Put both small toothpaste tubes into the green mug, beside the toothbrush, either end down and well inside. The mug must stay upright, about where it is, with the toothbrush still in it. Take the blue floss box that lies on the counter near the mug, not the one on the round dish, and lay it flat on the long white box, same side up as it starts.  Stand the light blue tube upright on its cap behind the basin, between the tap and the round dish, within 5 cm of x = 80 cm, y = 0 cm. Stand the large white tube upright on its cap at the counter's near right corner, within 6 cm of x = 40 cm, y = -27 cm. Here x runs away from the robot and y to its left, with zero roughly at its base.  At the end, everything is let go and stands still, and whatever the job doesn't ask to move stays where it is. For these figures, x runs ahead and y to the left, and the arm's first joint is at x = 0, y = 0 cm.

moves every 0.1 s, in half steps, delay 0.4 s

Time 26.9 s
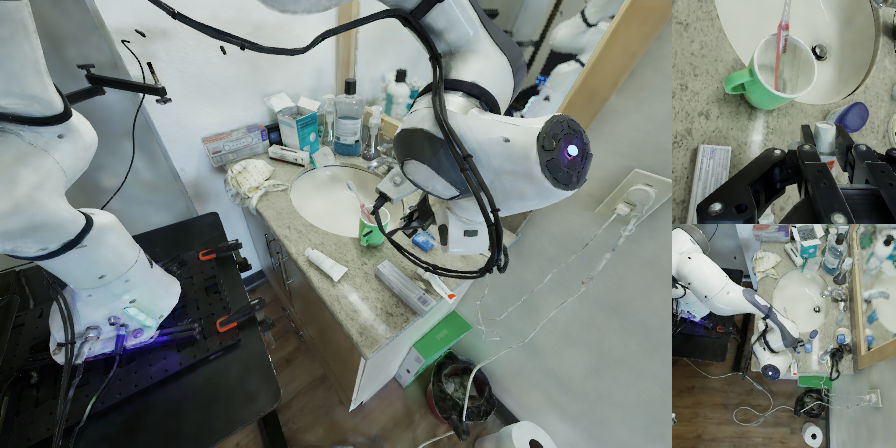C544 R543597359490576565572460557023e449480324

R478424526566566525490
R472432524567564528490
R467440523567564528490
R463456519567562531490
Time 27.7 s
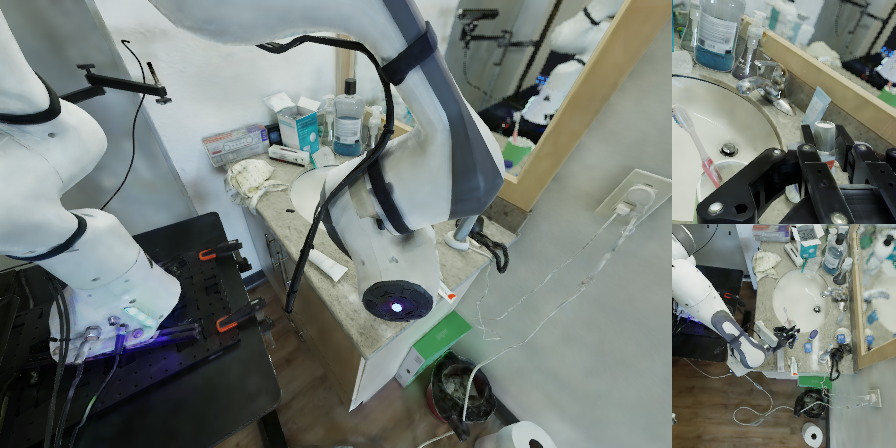C544 R539580367529522593593471477023e443476318

R481510488540542520490
R492508484525528514490
R503506482514518508490
R509502482506512505490
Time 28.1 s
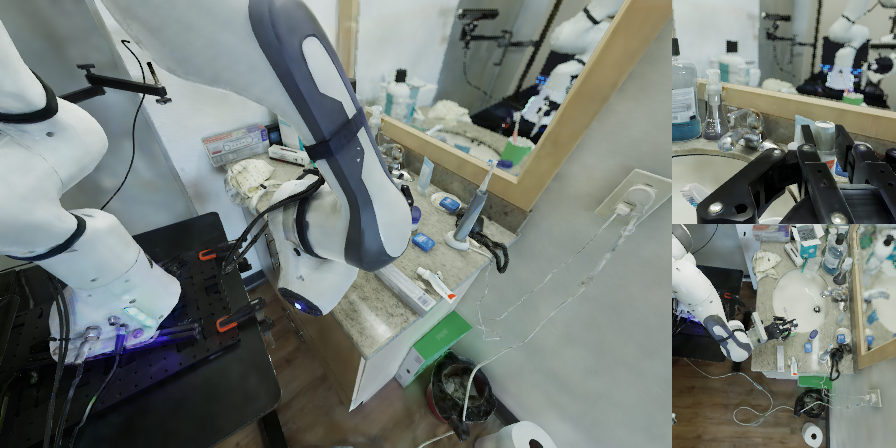C544 R534579371553499585585498447023e441475318

R512500484505510504490
R512502484503510502490
R511502486503510502490
R506502489502508501490
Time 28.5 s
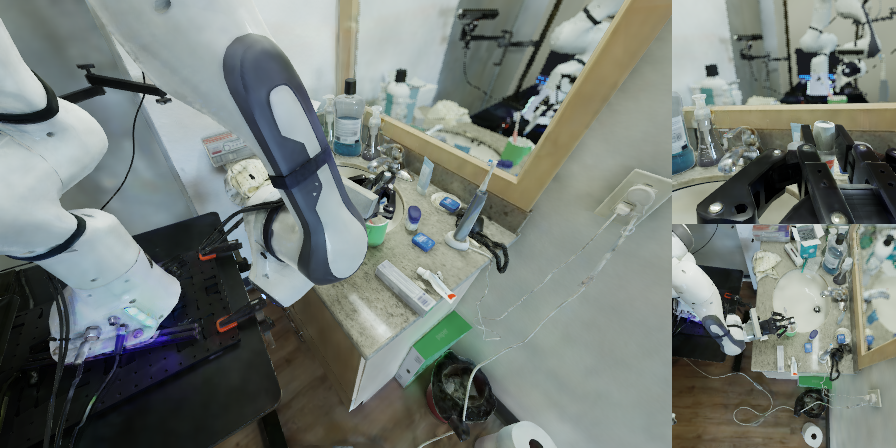C544 R531580372562492578578510438023e441475319

R502504494
R500502497
hold
hold
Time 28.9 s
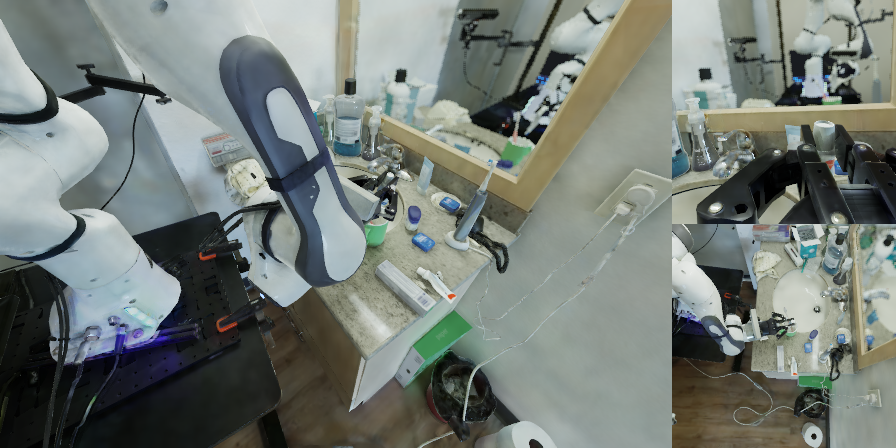C544 R533580370565492576576511436023e442475319

hold
R498514499
R497528498
R494542498
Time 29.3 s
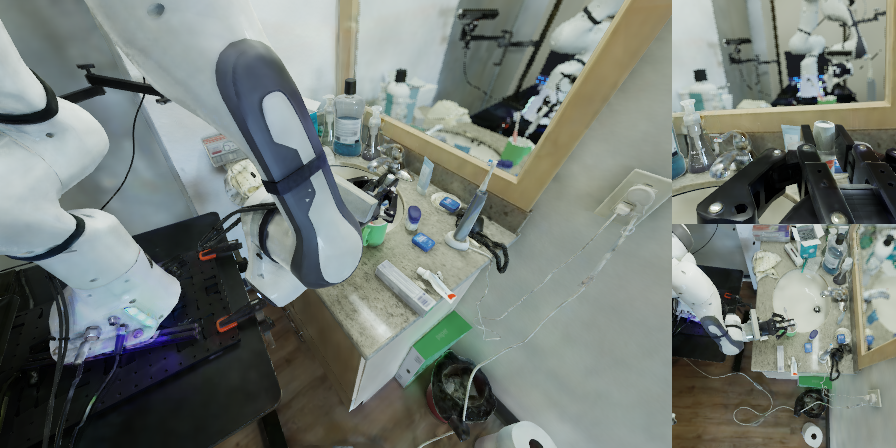C544 R533580370566492574575512435023e442475319

R494554498
R495562496
R498568496
R501574496
R501580496
R495578496
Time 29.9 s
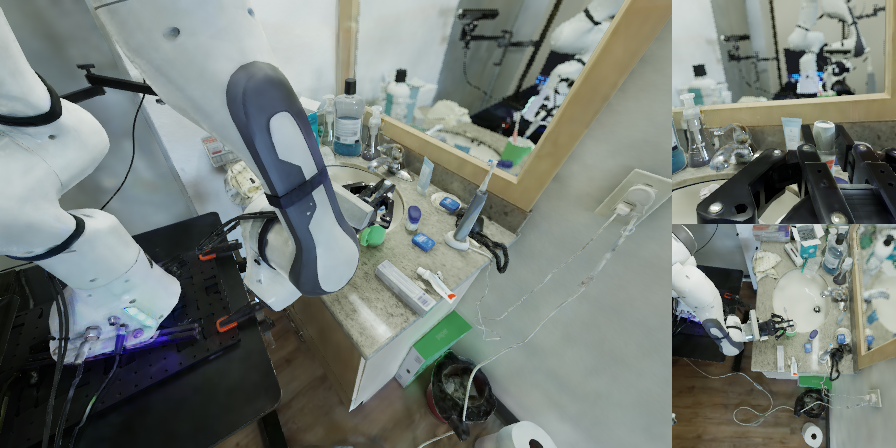C544 R531585369567492574574513434023e445477318

R490572497498494496490
R491550498498494496490
R494530501498494496490
R499514502498492496490
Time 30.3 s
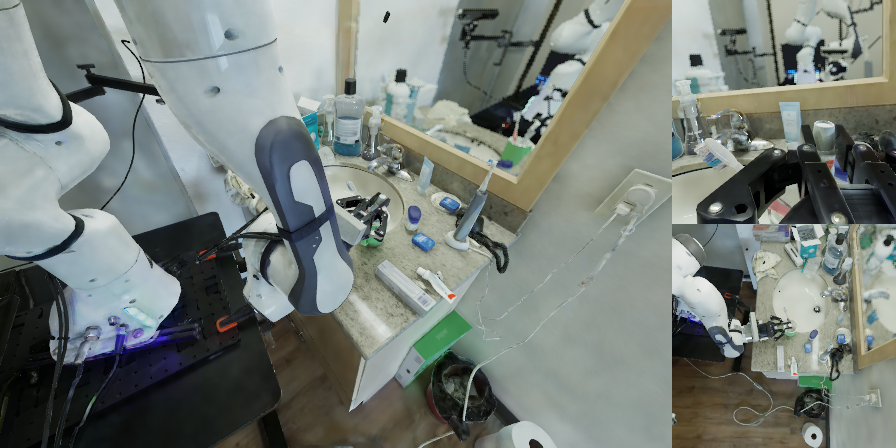C544 R530594369568492573573514433023e453483317

R499504502498492496490
R499502502498492496490
R496502502498492496490
R497504500497494498490
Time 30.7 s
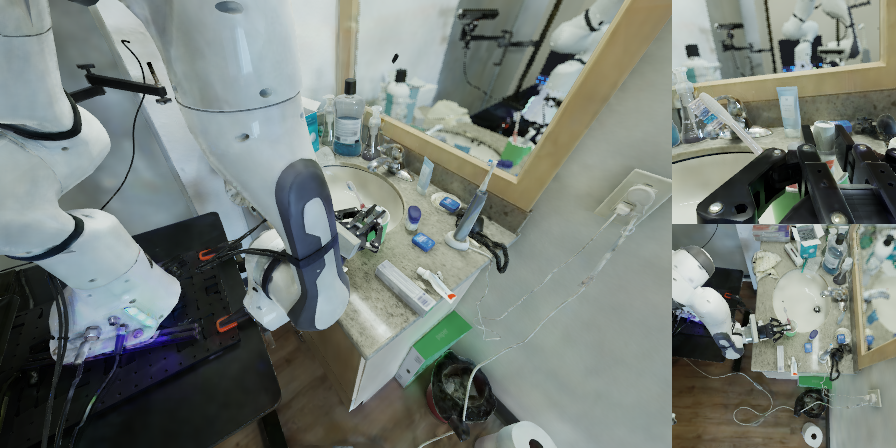C544 R529601368569492572573514433023e459489317

R499504502
R499504502
R498504503
R498502503
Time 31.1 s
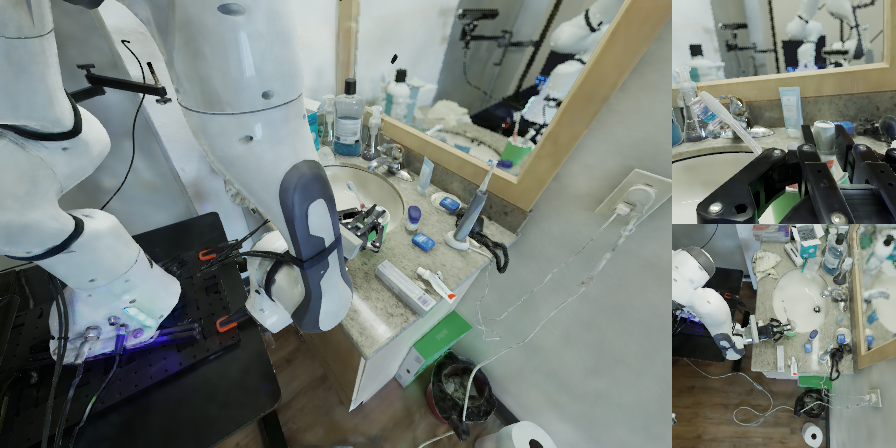C544 R529601368567492574574513434023e459489316

hold
hold
hold
R500498503500500500514
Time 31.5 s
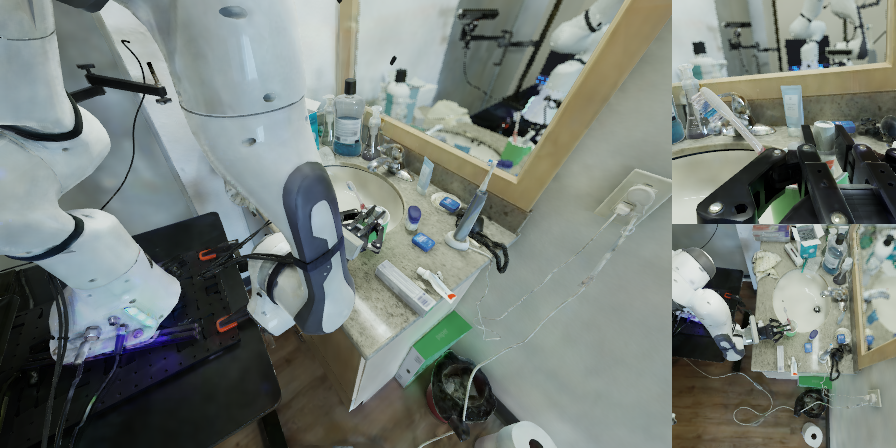C544 R529602368566492575575512435023e460490316

R502498501500500500513
R500498500500500500513
R501500498500500500507
hold
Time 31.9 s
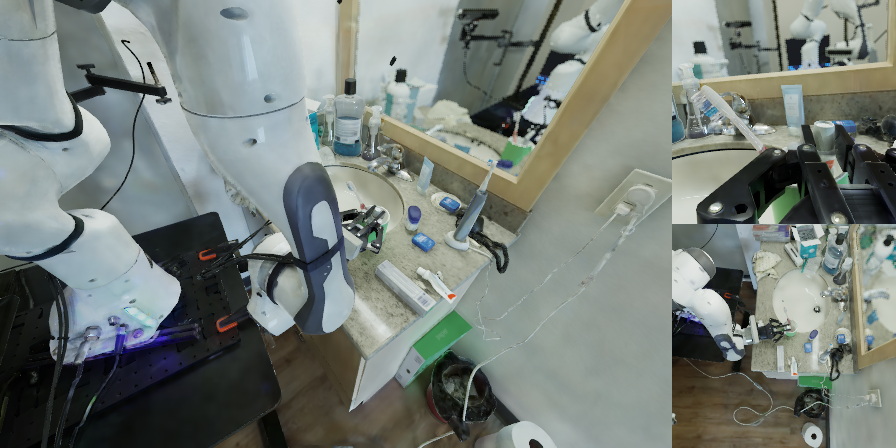C544 R529602368566492575575512435023e460490316

hold
hold
hold
hold
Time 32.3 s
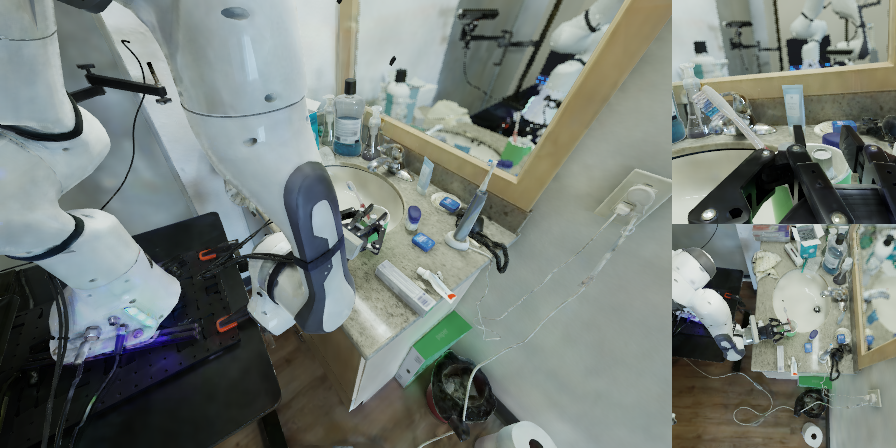C544 R529602368566492575575512435036e460490316

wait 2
R486486485
R473474469
R461458453493498502500
R453444439486496505500
R469434439467486510500
R488432443450478517500
R511430453435472523500
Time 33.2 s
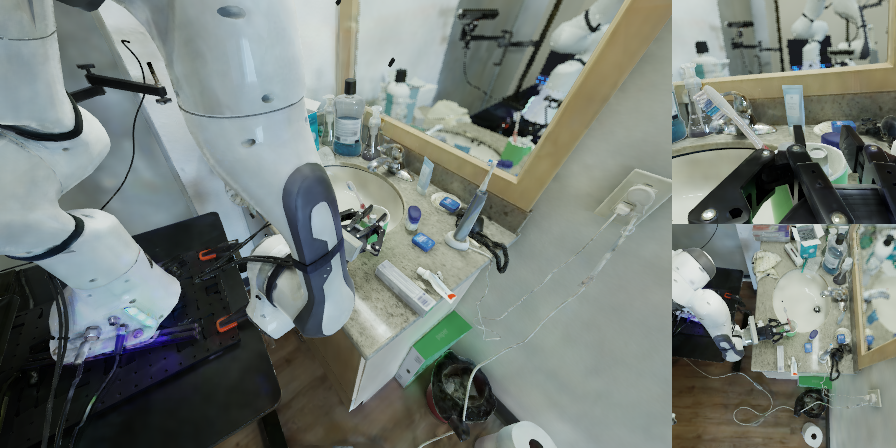C544 R528601367565492576576511436036e458488316

R526430462426470524500
R539436472422468524506
R545446477420468522506
R551458476420470522506
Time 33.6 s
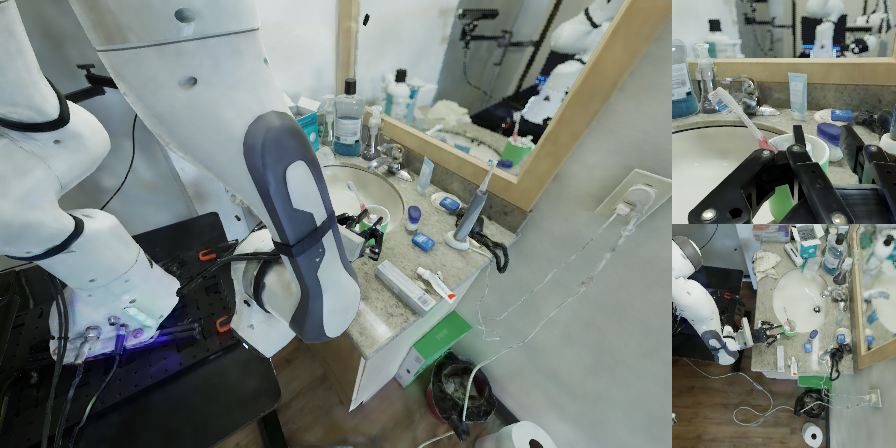C544 R524597358558508581581504442036e447479315

R554468475423470522500
R557476475427474520500
R561478476431476518500
R564478476434476518500
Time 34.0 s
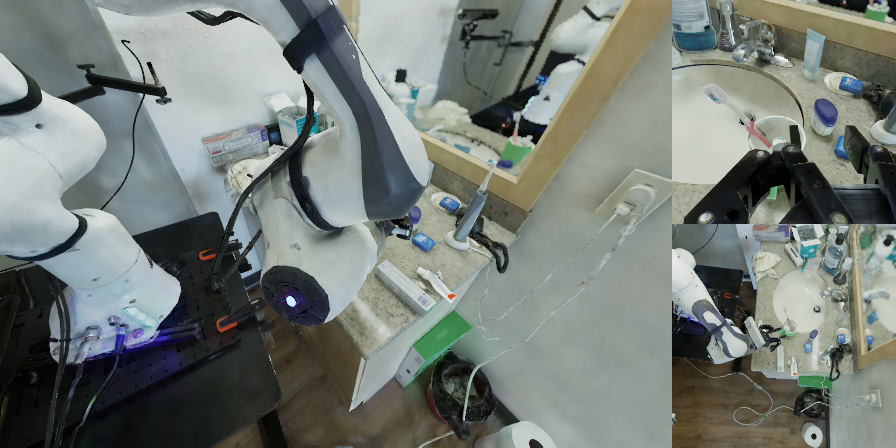C544 R529588353538546580591494460042e428469318

R568478476434476518500
R579474472437478517500
R583472473441478518500
R578472474455482516500
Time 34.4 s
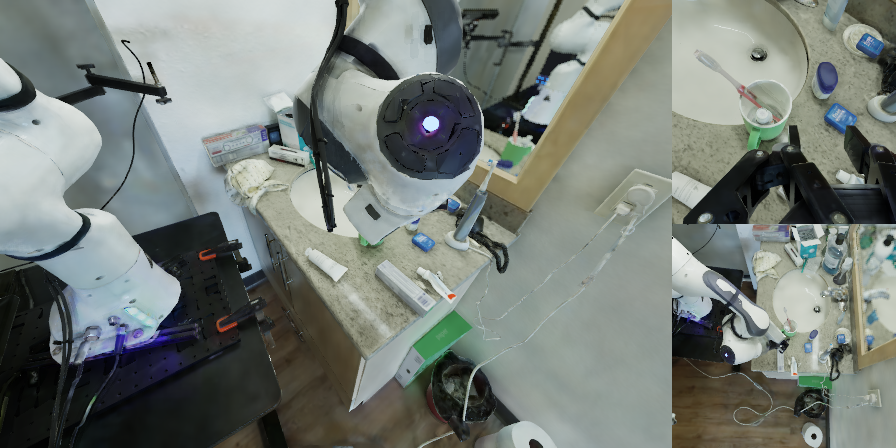C544 R535583350518577561598492481043e425467320

R571474473468488513500
R550486480483496510500
R531496489492500507500
R516502495498502506500
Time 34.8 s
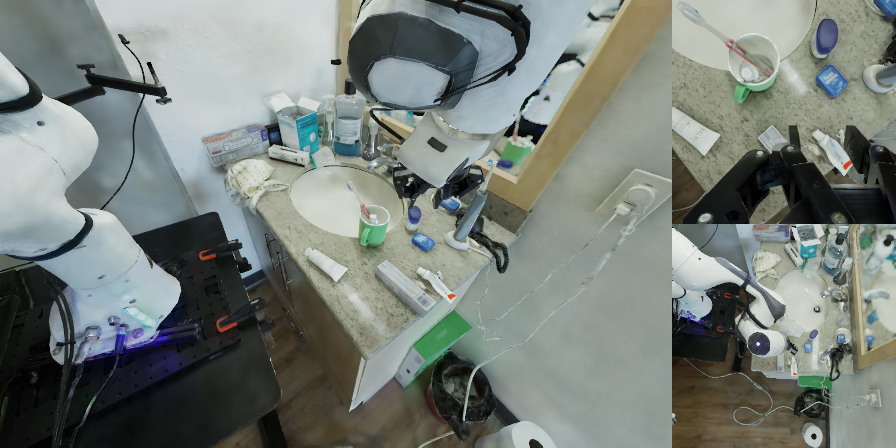C544 R544578345506594533600495497043e430469322

R507502500
R503500502
R502498504
R502498504
